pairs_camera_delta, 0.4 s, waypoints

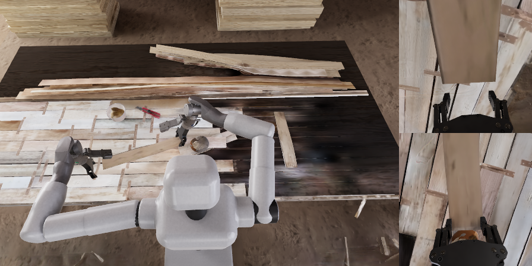R -111 39 1223, -33 57 75, -33 -82 47, 53. L -548 192 1181, 0 49 87, 34 82 -46, 71. Camera 1224, 0 -50 -87

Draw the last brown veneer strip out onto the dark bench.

R: position x=+2 y=-5 z=-7 rotation rx=+0.0 ry=+0.0 rz=+0.2 grip=-18 | L: position x=+0 y=+0 z=-3 rotation rx=-0.4 ry=+0.2 rz=+0.0 grip=+1
